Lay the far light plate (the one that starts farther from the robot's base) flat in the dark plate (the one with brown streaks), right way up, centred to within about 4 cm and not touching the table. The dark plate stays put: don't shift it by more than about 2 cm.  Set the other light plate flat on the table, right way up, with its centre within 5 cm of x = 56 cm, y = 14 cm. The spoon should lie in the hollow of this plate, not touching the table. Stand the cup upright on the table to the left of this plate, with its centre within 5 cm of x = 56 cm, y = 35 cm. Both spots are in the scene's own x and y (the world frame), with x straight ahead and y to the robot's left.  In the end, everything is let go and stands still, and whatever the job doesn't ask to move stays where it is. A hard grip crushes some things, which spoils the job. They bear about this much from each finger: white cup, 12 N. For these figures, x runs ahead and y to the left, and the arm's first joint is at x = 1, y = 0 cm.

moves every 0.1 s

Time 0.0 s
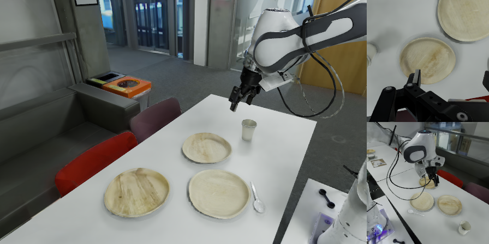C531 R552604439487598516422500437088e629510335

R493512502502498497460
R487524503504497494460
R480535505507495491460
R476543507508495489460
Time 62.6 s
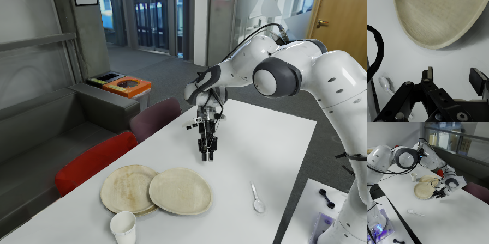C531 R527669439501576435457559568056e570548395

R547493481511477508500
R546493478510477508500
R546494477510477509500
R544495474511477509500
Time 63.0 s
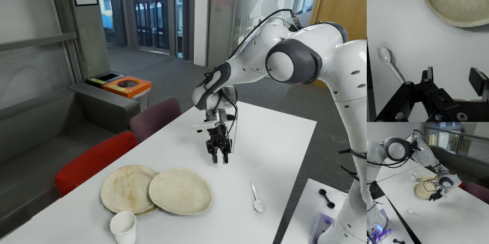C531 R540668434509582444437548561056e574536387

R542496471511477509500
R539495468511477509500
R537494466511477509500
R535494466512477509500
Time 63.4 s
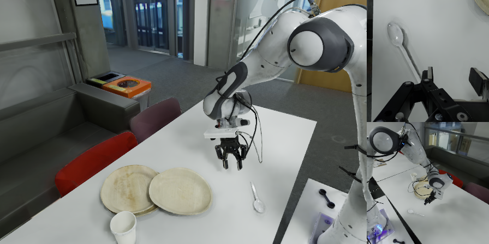C531 R552669426514589456420537548056e581526378

R534493466512477509500
R532493466512477509500
R529492468511478509500
R520492478509484508500
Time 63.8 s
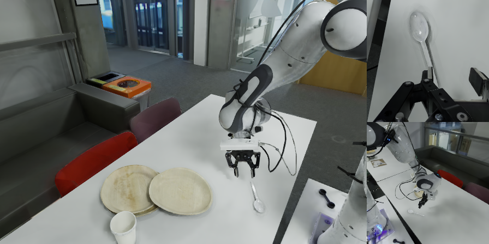C531 R562669415516594468408526531056e591517369

R517492483508485507500
R514492488508486507500
R512494491508487506500
R508494495506491505500
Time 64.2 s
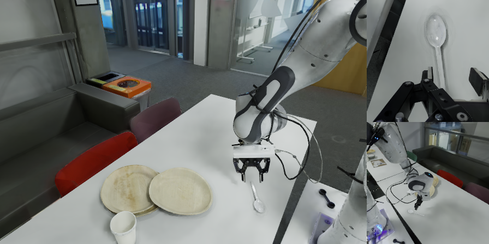C531 R567668409514596476404519519056e599513363

R506494497505492504500
R504494500505493504500
R504494501505494504500
R504495501505495503500
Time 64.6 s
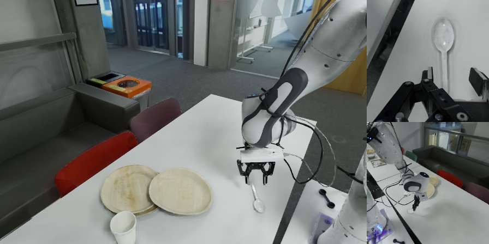C531 R569668406513597480402515512056e603512360

R504495501505495503500
R503495502505495503500
R502495503504496503500
R501494506503497502500
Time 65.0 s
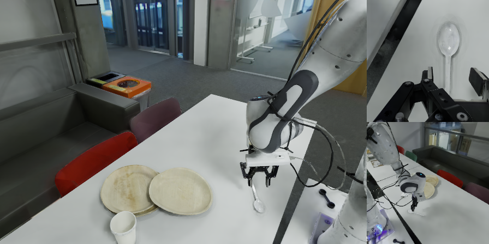C531 R571668404512598483401513507056e606511358

R499494508503499502500
R498495511
R497495511
R498496511
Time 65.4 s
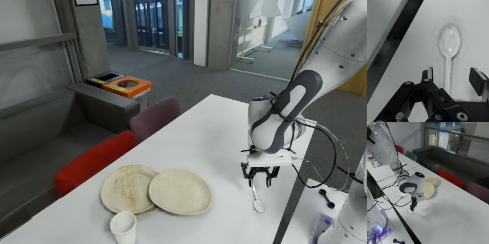C531 R571668403511598484401512506056e607511357

R498496512
R498496510
R498497508
R499498507
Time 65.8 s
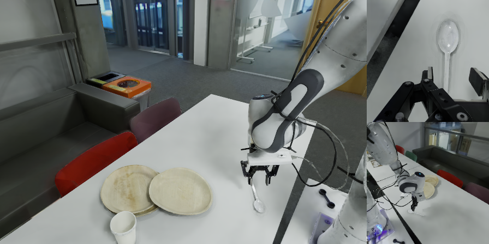C531 R571667405510599486401511506056e608511356

R499499505
R500500503
hold
hold
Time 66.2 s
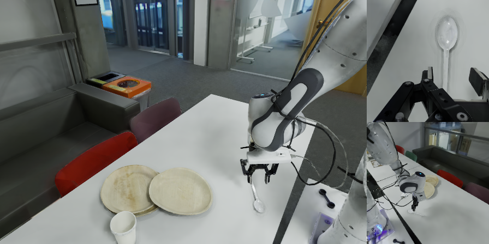C531 R571667406510599487401511507056e608511357

R501502499
R501502499
R501502499
R500502499
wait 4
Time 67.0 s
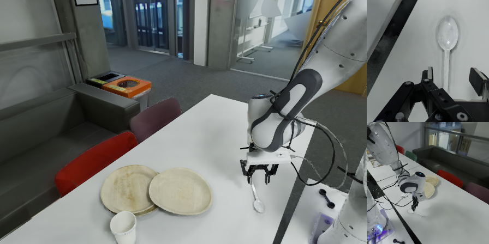C531 R571667406510599486401511507056e607511357

hold
hold
hold
hold
R500510499500500500476
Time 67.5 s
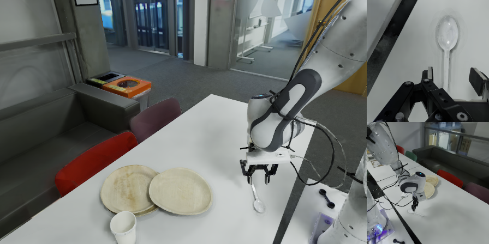C531 R571667406511598486401512507055e606511358

R500520500501499501476
R501531499501499501478
R500538500502499502488
R501537499
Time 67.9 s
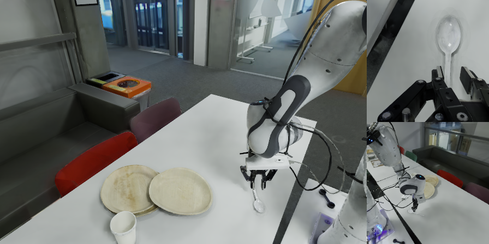C531 R571674405511598486401512507032e600513361

R501533499
R501525501
R500519503502498502500
R500513505502499502500
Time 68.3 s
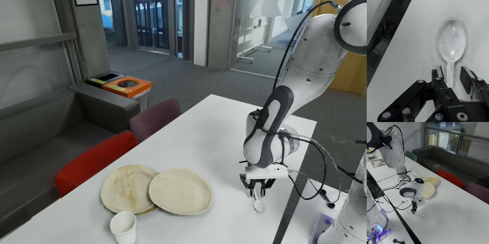C531 R571681403511598485401512507032e592516366

R501509506502499502500
R501506507502499502490
R501503507503499502490
R500502506503499503491
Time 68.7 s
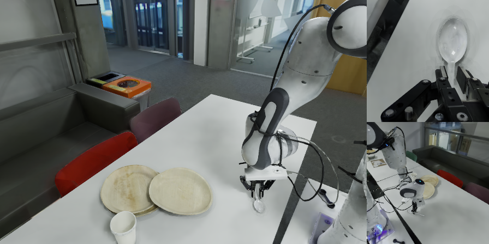C531 R571683404511598485401513507022e590517368

R500501505503499503500
R501501505502499502500
R502501503
R503501501
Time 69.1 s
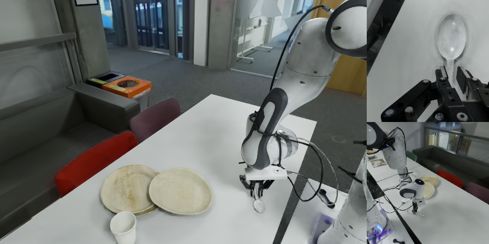C531 R571683405510599487401511506022e590517368

R502501500
R502500499
R502500499
R501499499500500500478
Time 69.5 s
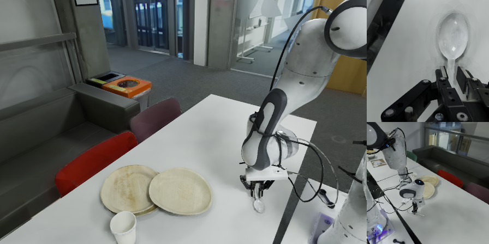C531 R571683405510599487401511506021e590518368

R501499499500500500478
R500499500500500500481
R500499500500500500490
R500499500500500500492
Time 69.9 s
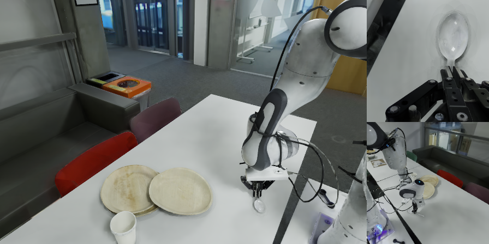C531 R572683405510599487401511506008e590517368

R500499500500500500492
R500499500500500500492
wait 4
R499491499
R499483499
R499470499
R499460496
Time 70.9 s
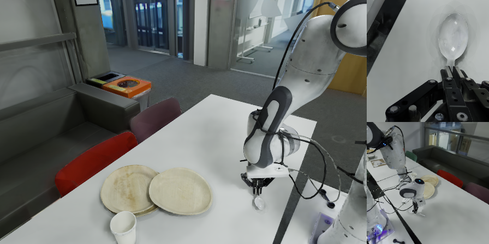C531 R572680407510599488401511505008e593516366

R499457494
R499457492
R500469492
R501481492
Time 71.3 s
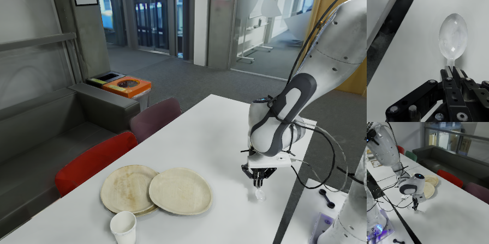C531 R571670407508599488401509505008e604511359

R503491494
R504496495
R504498497
R504498498
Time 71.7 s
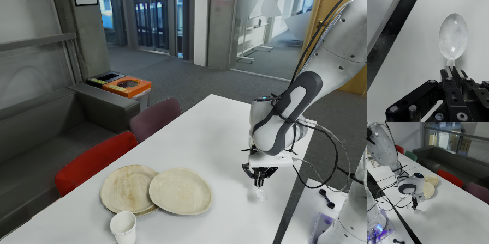C531 R571669405509599488401509505008e607511357

R503497499
R501497500
R500498501
R500499501
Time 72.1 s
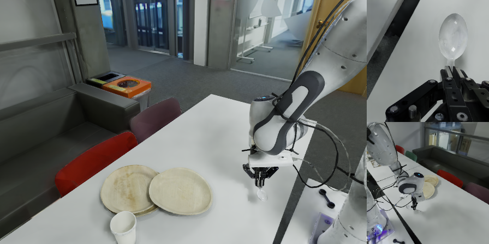C531 R571668405510599487401511506008e608511357

hold
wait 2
R486496506501495501492
R473491511501490502492
R474492510501491502492
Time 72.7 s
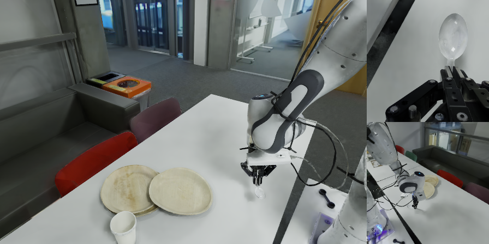C531 R568666407509599489401510503008e607511357

R467491511500489502492
R462491511500487502492
R456490513499485503492
R463495509499488502492
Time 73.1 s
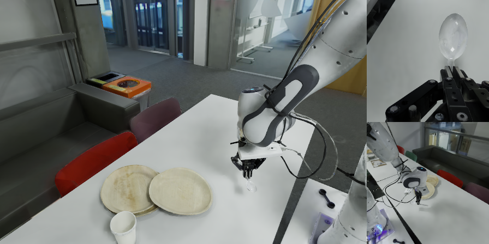C531 R559661411508599491401507492008e606511356

R461497509498488502492
R458499509498487502492
R452498511498486502492
R459501508499489502492
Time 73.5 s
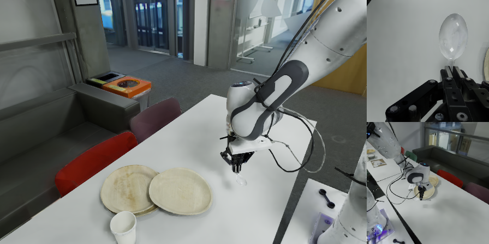C531 R549658414507600493402505481008e603511357

R456504506499488502492
R453507503498487502492
R448507502498486502492
R456508500498488501492
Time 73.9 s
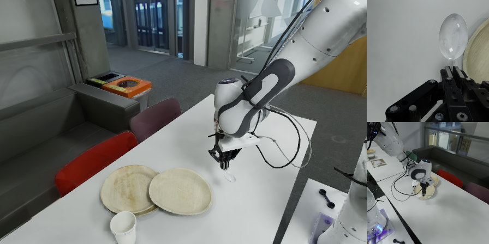C531 R537656416505600495405504470008e598513358

R455511496498488502492
R453514492498487502492
R448516489498486502492
R455515490498488502492
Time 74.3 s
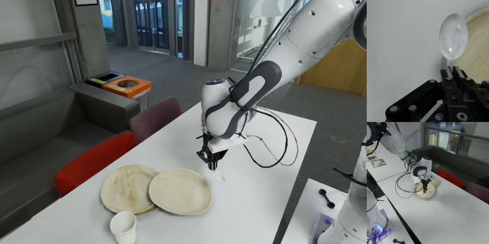C531 R526656415505600496408503460008e592515360

R454517488498488502492
R453518487498487503492
R448518485498486503492
R456518487498488503492
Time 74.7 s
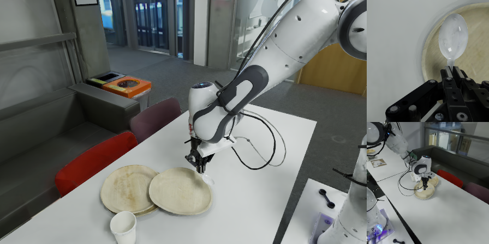C531 R514658412504600497414501450008e585517361

R455521486499487503492
R454525485499485503492
R454526486499485504492
R460534488499488504492
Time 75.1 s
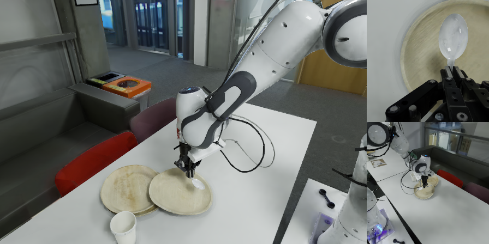C531 R504661409503600497421501439008e579520362

R468538492499491504492
R476540494499493503492
R482538495499495503492
R485534496499497503492
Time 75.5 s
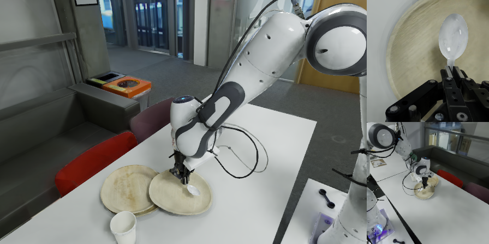C531 R500668408503600497424500435008e573524364

R486529496499498503492
R487523496499498503492
R488520495499498504492
R488520495499498504492
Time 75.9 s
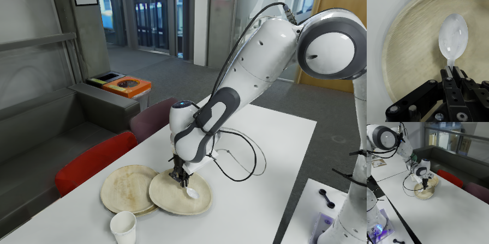C531 R500672408503600497424500435008e571527365

R489518494499498504492
R490518495499499503492
R490519495499499503492
R492517494499499503514
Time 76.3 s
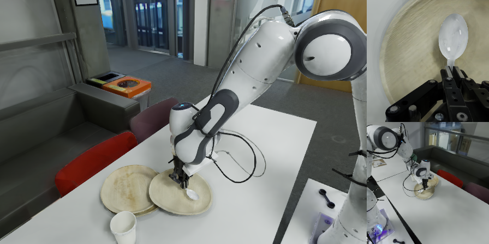C531 R500674408503600497424500435008e570527366

R493516493499499503512
R493514493499499503511
R492513493499499504500
R492513493499499504500
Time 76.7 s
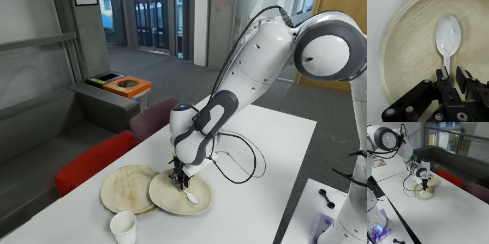C531 R500674408503600497424500435020e570528366

R493513493499498503500
R494513494499498503500
R495512495
R497508497
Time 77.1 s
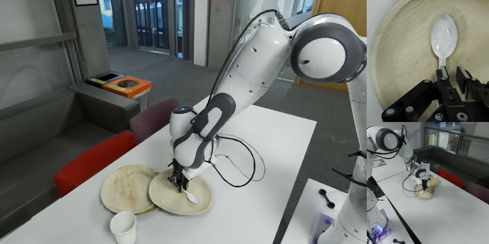C531 R498677407501600496425498434020e568529366

R499504499
hold
R500498500
R500497500
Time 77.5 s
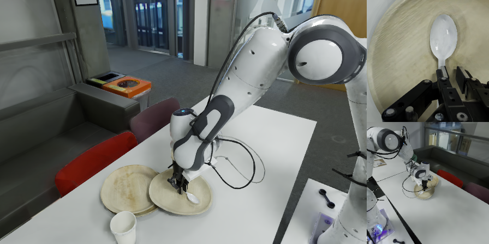C531 R498678406500600496425498433020e568530367

R500497500
R500497500
R500497500
R500497500
R500497500
R500498500
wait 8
R501487500
R501475500
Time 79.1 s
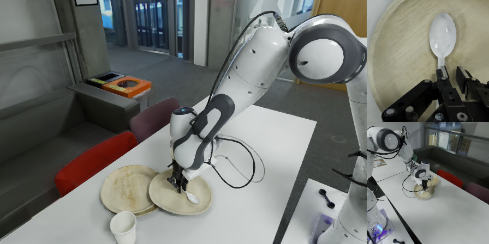C531 R497677407500600496425497433020e569529366

R502456500499500500540
R503442501500500499540
R504435501500500499540
R506435501501500499540
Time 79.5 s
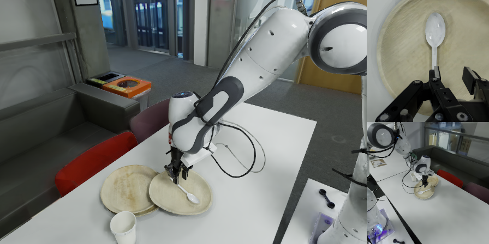C531 R496661407498600495426495433043e576523363

R508442501501501498540
R508450501502501498540
R508469501502501498532
R507485501502501498523
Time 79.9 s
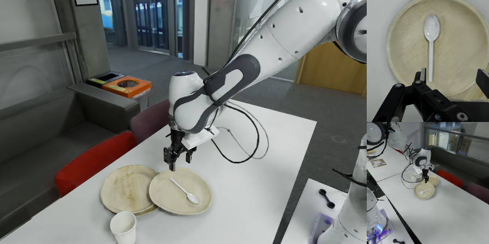C531 R496646406497600495426494433077e584517359

R507498501502501497515
R507503502502501497506
R506504502502501497500
R503503502
